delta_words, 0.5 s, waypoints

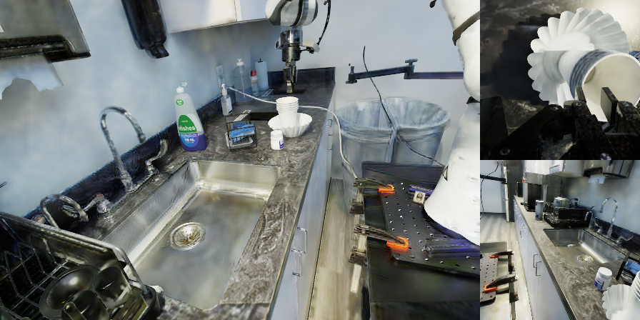R 177 256 1018, -10 96 -25, -41 -27 -87, 23. Camera 431, -7 48 88, 99 14 0

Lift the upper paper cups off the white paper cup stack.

R left 2 down 30 away 4 tipaway 1 close 1
